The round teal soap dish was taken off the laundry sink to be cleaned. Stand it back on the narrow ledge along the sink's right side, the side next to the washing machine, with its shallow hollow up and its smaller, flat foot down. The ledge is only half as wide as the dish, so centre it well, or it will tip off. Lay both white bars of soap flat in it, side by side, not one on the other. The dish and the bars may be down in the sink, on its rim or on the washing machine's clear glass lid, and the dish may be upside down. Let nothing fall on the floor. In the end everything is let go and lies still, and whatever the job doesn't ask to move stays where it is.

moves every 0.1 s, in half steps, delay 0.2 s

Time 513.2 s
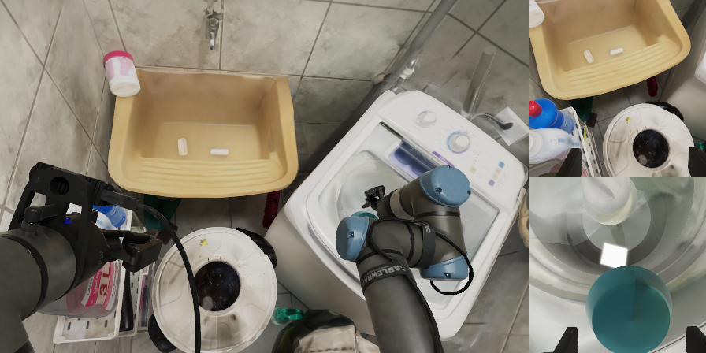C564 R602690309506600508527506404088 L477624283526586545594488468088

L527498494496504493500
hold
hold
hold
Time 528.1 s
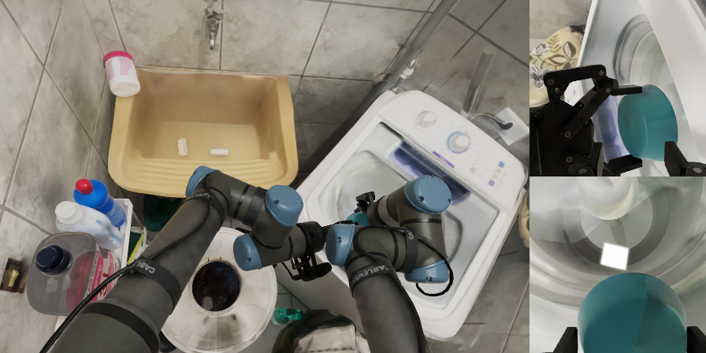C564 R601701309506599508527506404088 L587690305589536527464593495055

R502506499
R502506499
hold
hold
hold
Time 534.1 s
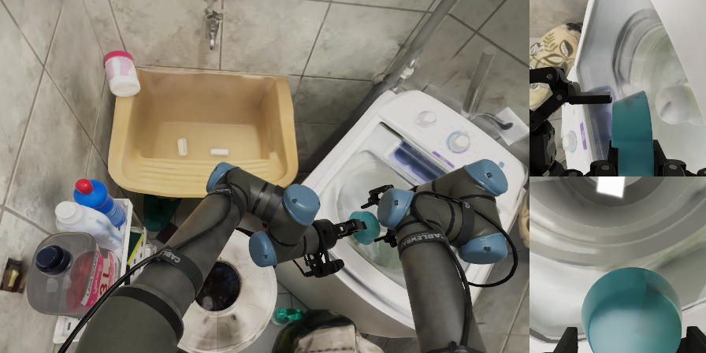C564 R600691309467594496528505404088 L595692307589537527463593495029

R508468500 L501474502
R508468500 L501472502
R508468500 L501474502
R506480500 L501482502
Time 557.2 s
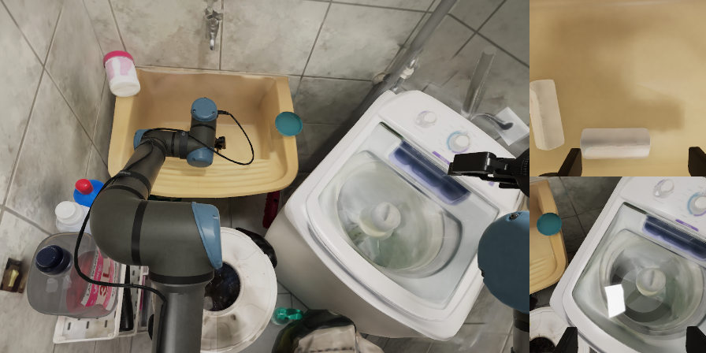C564 R607606306508591540598500480088 L483767400500599515600500503088

L486516496
L491518498
L498518499
L500518500
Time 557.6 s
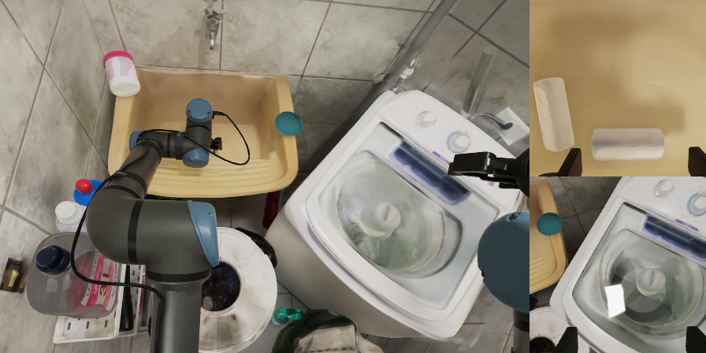C564 R607606306508591540598500480088 L481769399500599514600499503088

L500516500
L500516500
L498514501
L498510501
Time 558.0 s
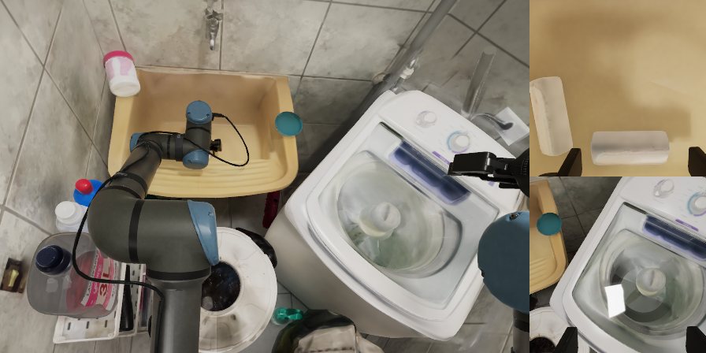C564 R607606306508591540598500480088 L481772399500599514600499503088

L501510502
L501510502
L501510502
L502510499
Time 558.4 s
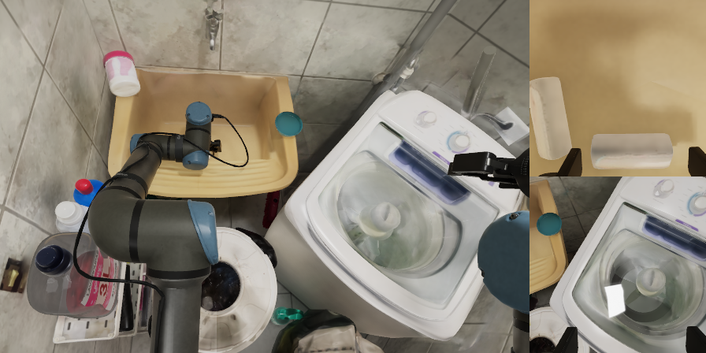C564 R607606306508591540598500480088 L480773400500599514600499503088

L502508499
L500510500
L500508500
L500508500
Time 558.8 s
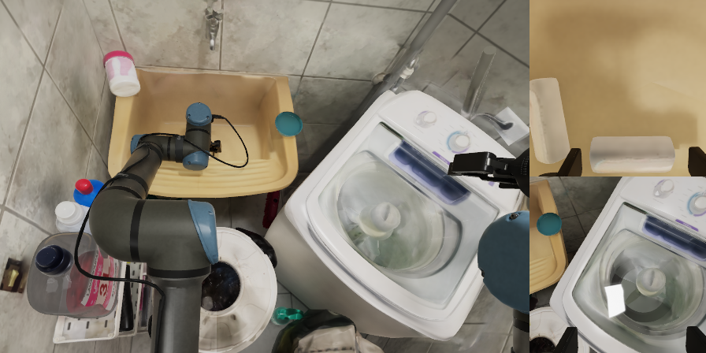C564 R607606306508591540598500480088 L480774400500599514600499503088

L502508499
L502510499
L501510502
L501508502
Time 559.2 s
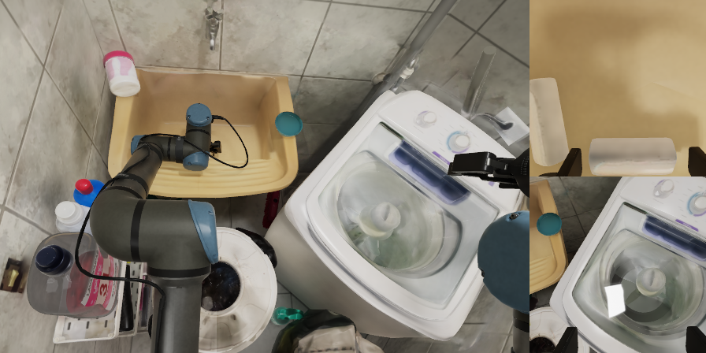C564 R607606306508591540598500480088 L480775400500599514600499503088

L500508500
L501508498
L502506499
L501506498
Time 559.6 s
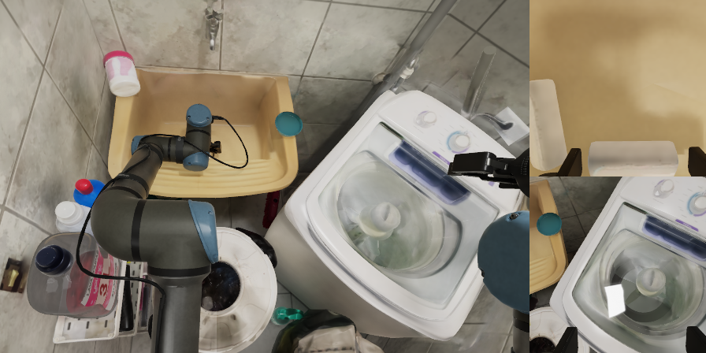C564 R607606306508591540598500480088 L480776400500599514600499503088

L501504498
L501504498
hold
hold
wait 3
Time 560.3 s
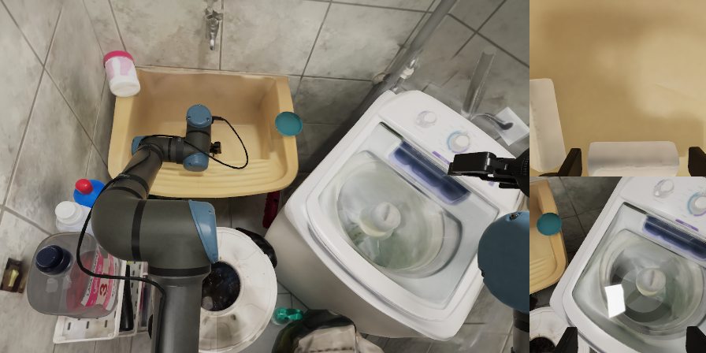C564 R607606306508591540598500480088 L481777400500599514600499503088

L500500500500500500460
L500500500500500500460
L500500500500500500460
L500500500500500500460
L500500500500500500460
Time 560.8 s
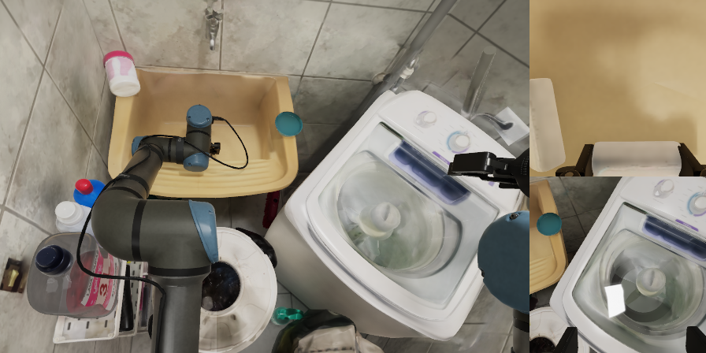C564 R607606306508591540598500480088 L481777400500599514600499503067

L500500500500500500460
L500500500500500500460
hold
hold
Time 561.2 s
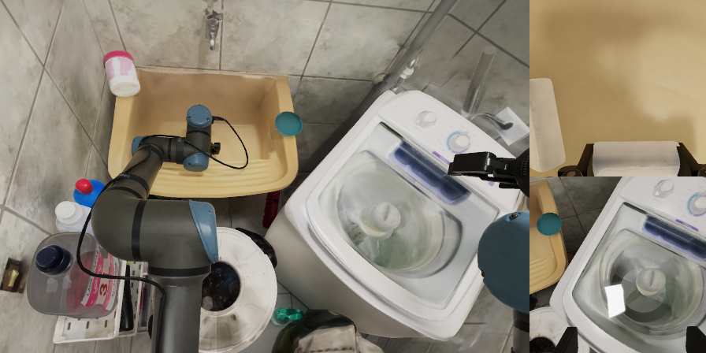C564 R607606306508591540598500480088 L481777400500599514600499503067

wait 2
L501488502
L503476503
L504466505
L504460507
L504460507
L506460507
L504474505
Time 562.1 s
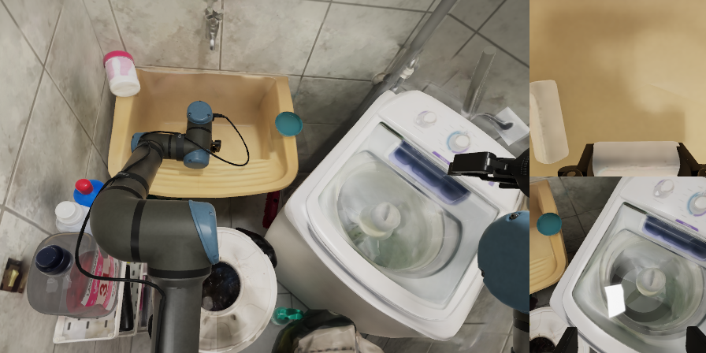C564 R607606306508591540598500480088 L481771401500599514600499503067

L501484504
L499494502
L499494502
L499494502
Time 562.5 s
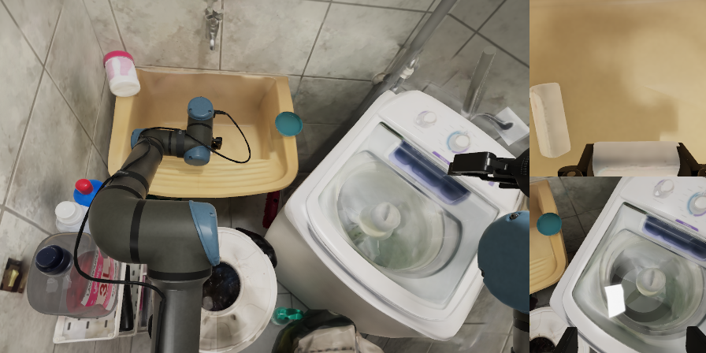C564 R607606306508591540598500480088 L482769401500599514600499503067

L499494502
L499496502
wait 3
L529462515503506503490
L604364543510518507490
L700240562520534513490
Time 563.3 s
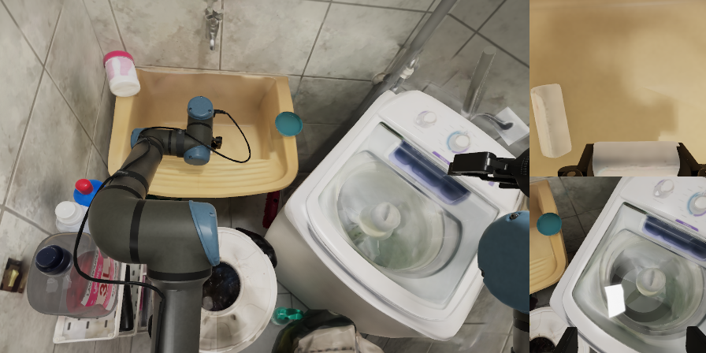C564 R607606306508591540598500480088 L482767402500599514600500502067

L659292542517526510490
L680264518519528509490
L680260491519528509490
L659288490519524507490
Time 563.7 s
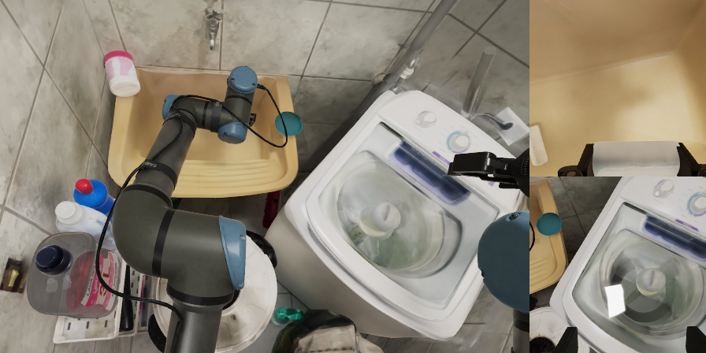C564 R607606306508591540598500480088 L510731410497597524599507487067

L591376483511514503490
L531462491
L525468493
hold
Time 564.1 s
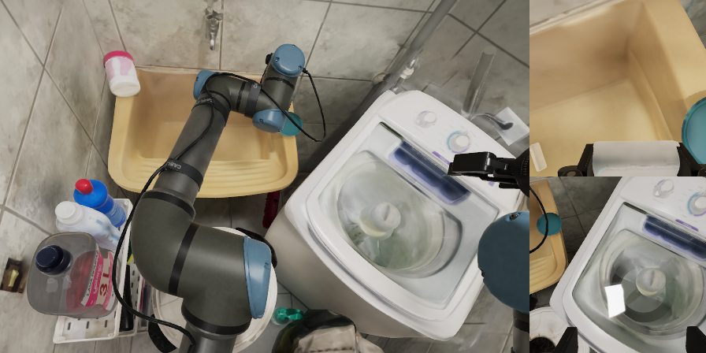C564 R607606306508591540598500480088 L534699408498594534596511475067

hold
hold
hold
L549522503498502494490
